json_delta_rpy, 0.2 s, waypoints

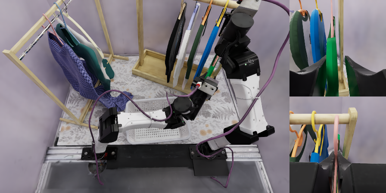R 352 -302 568, 87 -49 6, -49 -87 2, 4. L 213 -225 426, 77 -52 37, -55 -83 -3, 33. Camera -191 30 943, 52 2 -86, 0 -100 -2

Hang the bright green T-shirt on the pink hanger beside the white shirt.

{"right": {"position": {"x": -1.2, "y": -0.6, "z": 1.6}, "rotation": {"roll": 0.4, "pitch": -0.4, "yaw": -0.3}, "grip": 0.00}, "left": {"position": {"x": 13.8, "y": -1.4, "z": 7.7}, "rotation": {"roll": -1.0, "pitch": 0.0, "yaw": 0.9}, "grip": 0.35}}
